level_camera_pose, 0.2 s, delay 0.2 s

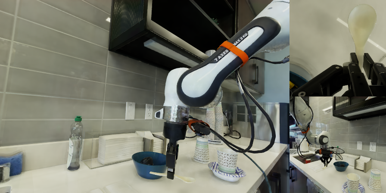R 101 208 480, -3 100 0, -29 -1 -96, 11. Camera 287, -1 -8 100, 100 -7 0
R525552370497600500471499404011

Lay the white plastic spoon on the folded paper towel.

R494555357501600499452500412000
